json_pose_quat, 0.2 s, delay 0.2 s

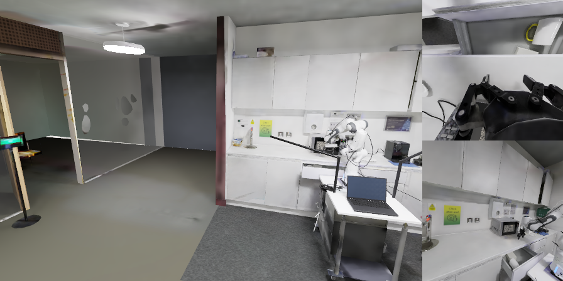R 369 166 74, 14 -10 -98, 5 99 -10, 88. Camera -2714 901 913, 94 27 -23, 28 -96 0
{"arm": {"position": [0.369, 0.166, 0.074], "rotation": [0.073, 0.020, 0.996, -0.050], "gripper": 0.088}}

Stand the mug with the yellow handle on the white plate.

{"arm": {"position": [0.294, 0.296, 0.048], "rotation": [0.048, 0.041, 0.998, 0.014]}}
